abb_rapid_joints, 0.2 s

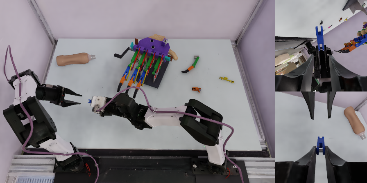R joints 66 114 70 34 -5 -27, 238 221 153, 32 93 -19, 87 -21 44, 16. L joints 32 93 69 -78 45 -29, 253 306 166, 24 -69 -68, 83 -21 51, 28. Camera -174 18 958, 51 2 -86, 2 -100 -1
T_ROB_R: MoveAbsJ [65.6,114.3,69.6,33.9,-5.5,-27.1], vmax, fine, tool0;
T_ROB_R: g_MoveTo 15.6;
T_ROB_L: MoveAbsJ [31.6,93.4,69.3,-77.9,44.9,-29.1], vmax, fine, tool0;
T_ROB_L: g_MoveTo 28.0;

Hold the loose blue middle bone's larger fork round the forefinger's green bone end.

T_ROB_R: MoveAbsJ [66.3,115.8,70.5,37.7,-4.8,-29.3], vmax, fine, tool0;
T_ROB_R: g_MoveTo 0.0;
T_ROB_L: MoveAbsJ [32.0,93.2,70.8,-79.3,44.4,-27.6], vmax, fine, tool0;
T_ROB_L: g_MoveTo 29.1;
